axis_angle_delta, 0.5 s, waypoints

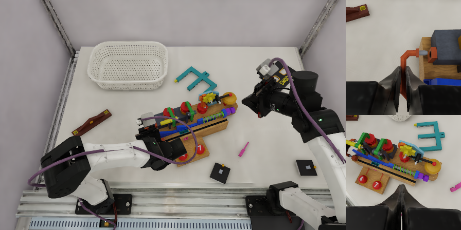R 261 -168 293, 63 65 -43, 69 -72 -7, 0. L 237 158 96, 86 35 -37, 37 -93 -2, 8. Camera -182 46 958, 50 1 -86, 1 -100 -1

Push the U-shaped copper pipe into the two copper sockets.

right rotation: 0.33 0.75 -0.57 0.1
left position: 0.2 -1.0 -0.1; rotation: -0.03 1.00 -0.04 1.4; gripper: 0.0
